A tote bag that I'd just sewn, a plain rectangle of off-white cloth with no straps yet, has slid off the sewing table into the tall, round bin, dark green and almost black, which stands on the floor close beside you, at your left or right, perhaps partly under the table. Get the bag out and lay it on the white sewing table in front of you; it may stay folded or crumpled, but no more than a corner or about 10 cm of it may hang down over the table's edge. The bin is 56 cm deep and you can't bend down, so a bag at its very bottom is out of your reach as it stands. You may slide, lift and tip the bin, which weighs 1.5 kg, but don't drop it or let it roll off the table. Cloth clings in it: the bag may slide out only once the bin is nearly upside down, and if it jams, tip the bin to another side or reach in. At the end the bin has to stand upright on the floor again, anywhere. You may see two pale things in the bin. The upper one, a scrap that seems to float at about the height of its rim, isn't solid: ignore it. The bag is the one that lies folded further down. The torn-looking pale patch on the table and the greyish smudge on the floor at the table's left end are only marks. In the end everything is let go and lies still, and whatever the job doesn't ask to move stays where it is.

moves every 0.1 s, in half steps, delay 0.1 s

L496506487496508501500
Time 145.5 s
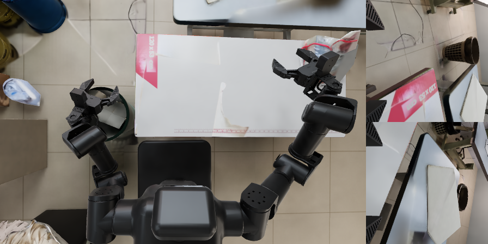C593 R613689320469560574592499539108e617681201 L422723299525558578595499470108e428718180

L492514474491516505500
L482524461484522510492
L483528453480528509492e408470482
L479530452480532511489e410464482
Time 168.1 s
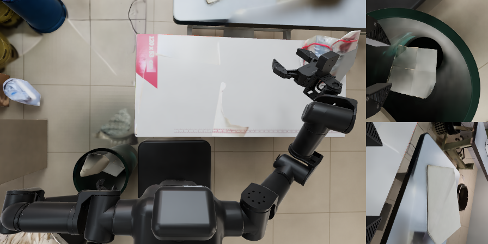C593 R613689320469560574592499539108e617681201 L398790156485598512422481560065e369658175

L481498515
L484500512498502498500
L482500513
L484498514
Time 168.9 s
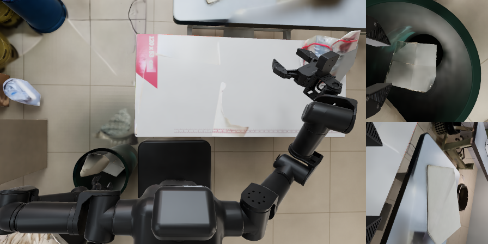C593 R613689320469560574592499539108e617681201 L392790160487599511423483562065e368654178

L493498505
hold
hold
hold
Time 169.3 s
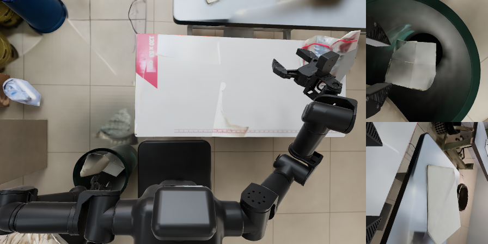C593 R613689320469560574592499539108e617681201 L391790161487599511424483562065e368653178

hold
L487514518498504500500
L472530534494508501500
L458540550495510503500
L459542552496508501500
L463536541496508501500
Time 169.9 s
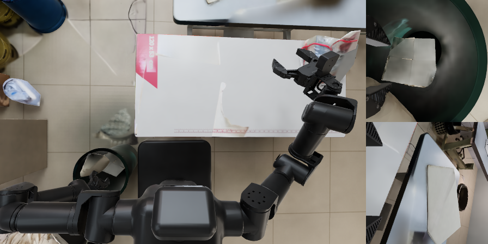C593 R613689320469560574592499539108e617681201 L386796167488599507427486567065e368655178

L465540541498508502500
L466548537496506501500
L468538534495504503500
L471544530497504504500
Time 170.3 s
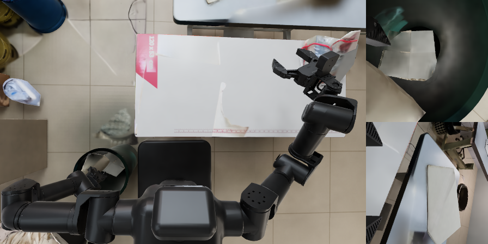C593 R613689320469560574592499539108e617681201 L380804174488599504431488571065e369660178

L474556526496504501500
L479544519
L479546517
L480560511498500502500
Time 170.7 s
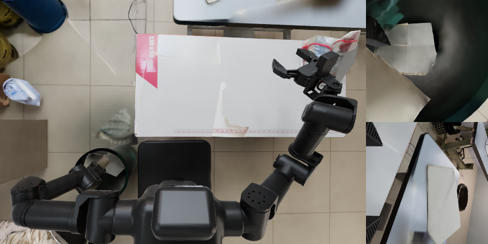C593 R613689320469560574592499539108e617681201 L376813179487599503432489573065e371668177

L487542508
L484540512
L485556508497500504500
L491562507
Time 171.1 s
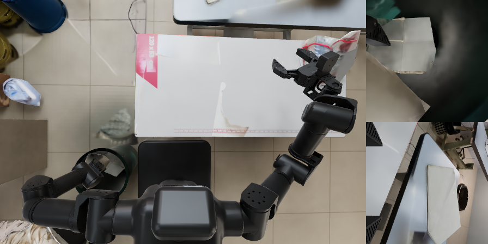C593 R613689320469560574592499539108e617681201 L373824181487599501432490573065e375676176

L489554504
L488548500
L492546497
L496544497
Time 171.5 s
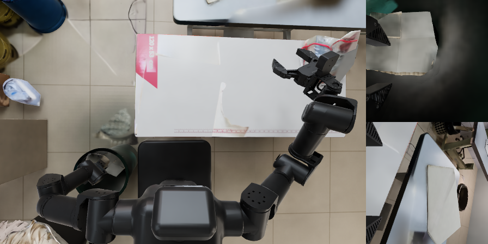C593 R613689320469560574592499539108e617681201 L372835182486599501432490573065e381687176

L497542495
L499538494
L497534491
L499522494498500500500
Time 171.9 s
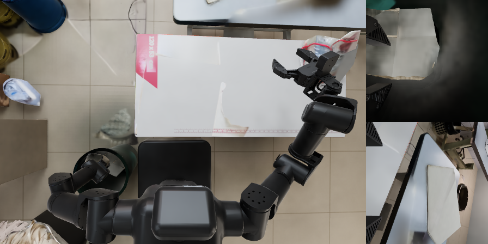C593 R613689320469560574592499539108e617681201 L373843182486599501432490573065e386694175

L499518494
L501520494
L505520491
L505514491
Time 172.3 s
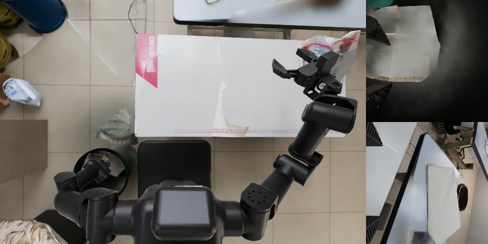C593 R613689320469560574592499539108e617681201 L372847181485599501432489573065e390698175

L508512489
L509514491496500497500
L510516489
L514516490
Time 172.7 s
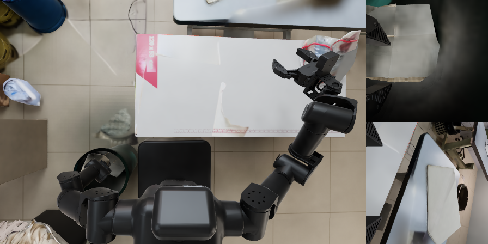C593 R613689320469560574592499539108e617681201 L372849181485599500432490573066e393701175

L514514490498500498495
L513510492498500498495
L502502498
L496500497
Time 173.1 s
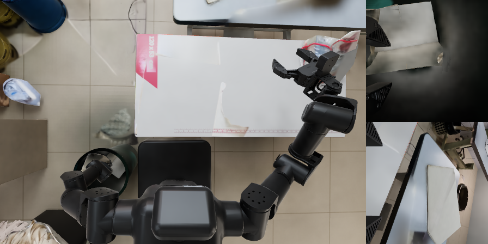C593 R613689320469560574592499539108e617681201 L374851180487599499432491573062e395703175

hold
hold
hold
hold
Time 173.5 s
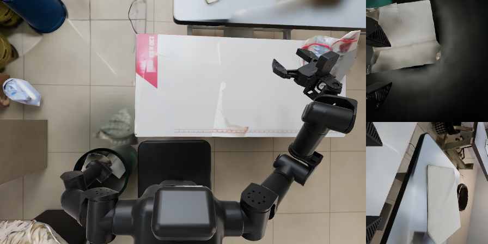C593 R613689320469560574592499539108e617681201 L373851180486599499432491573061e394702175

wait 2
L505476493501494496500
L508450485501488492500
L508426475502484490500
L521416471502482488500
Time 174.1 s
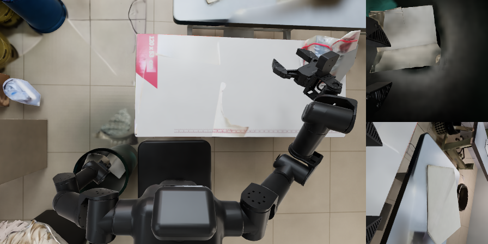C593 R613689320469560574592499539108e617681201 L374844178489599499427493568061e388695174

L523410471500478488500
L522408473500474486500
L519414485502470490504
L514422486501468492500
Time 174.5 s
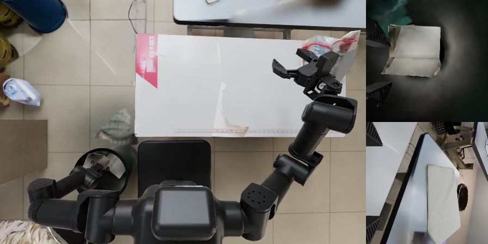C593 R613689320469560574592499539108e617681201 L377826174497600499416498554061e375677174

L517436497501466494500
L508444499500466498500
L511450508500464500500
L507450505500464500500
